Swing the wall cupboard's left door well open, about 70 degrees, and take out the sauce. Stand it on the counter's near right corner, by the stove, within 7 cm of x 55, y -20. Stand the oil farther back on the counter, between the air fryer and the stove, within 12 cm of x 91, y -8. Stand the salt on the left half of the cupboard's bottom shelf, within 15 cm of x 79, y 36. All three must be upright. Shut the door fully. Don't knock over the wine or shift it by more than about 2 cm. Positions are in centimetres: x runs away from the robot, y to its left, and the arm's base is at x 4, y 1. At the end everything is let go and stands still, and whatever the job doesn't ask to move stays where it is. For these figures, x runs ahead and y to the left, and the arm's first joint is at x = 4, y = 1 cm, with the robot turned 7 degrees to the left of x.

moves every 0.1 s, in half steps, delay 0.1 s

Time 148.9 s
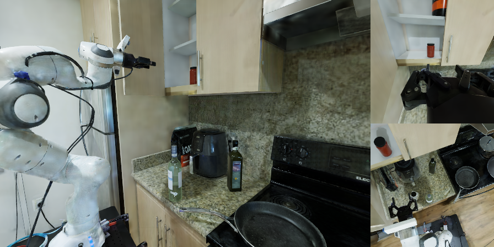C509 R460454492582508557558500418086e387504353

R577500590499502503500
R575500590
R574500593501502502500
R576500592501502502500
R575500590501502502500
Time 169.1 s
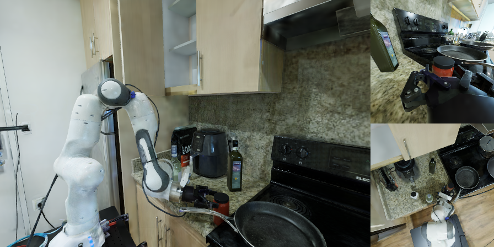C509 R539613417598514488488500401088e424496422

R474382493
R479364488502502504500
R481350485502504504500
R482344482504504503500
R482342477504506505500
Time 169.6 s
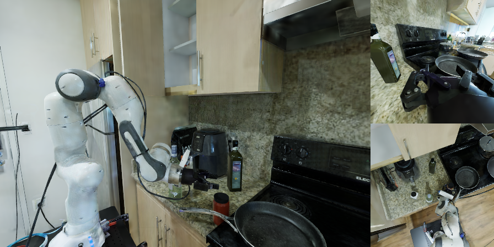C509 R539589415598513487487498401088e408489396

R477346485504506505500
R476346496503504505500
R471352514
R467358527
R456372546503496505500
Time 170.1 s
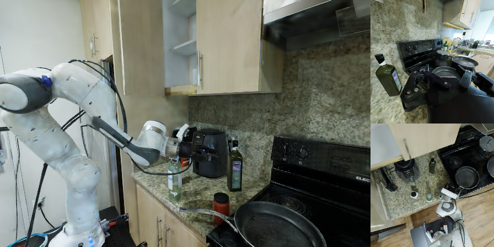C509 R537558412598512484484499401088e386493374

R446384562503494505500
R442414573503492505500
R439438576503492505500
R442466577502490508500
R441488575502492508500
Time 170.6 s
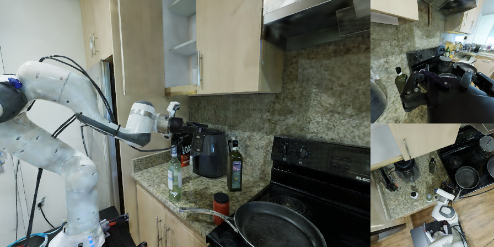C509 R528533423599509488488500401088e372498367

R441502575503492510500
R441510575503492510500
R440514578502492508500
R440518578502492508500
R439524581502492508500
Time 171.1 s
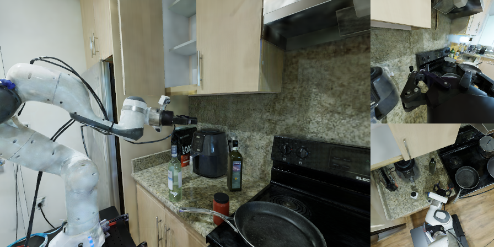C509 R517527437599509495495500400088e366501365

R439526581502494508500
R439530581502494508500
R440530582502494508500
R439532581502494508500
R441532580502494508500
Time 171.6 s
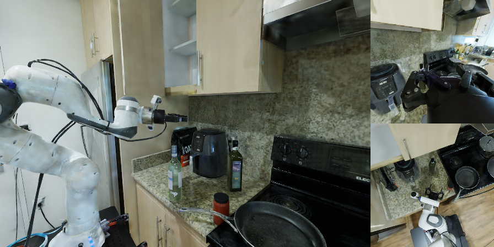C509 R506526451600508502502500400088e364503364

R441536580502494508500
R441538580502494508500e517488507
R441544580502494508500e520484513
R441548580503494510500
R444554581503494510500
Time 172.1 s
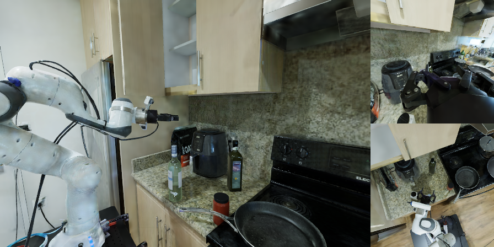C509 R494527465599507508508498400088e365502364

R446560582504494509500
R449568583504496509500
R449574583505496511500
R450582580503496512500
R453586576503496512500
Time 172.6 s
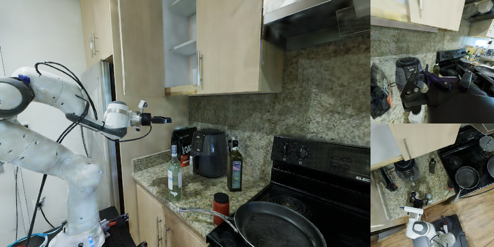C509 R484532478599506515515498401088e366500367

R454592571504498509500
R457598567504498509500
R459606562504500509500
R462610559503500510500
R465614552503500510500
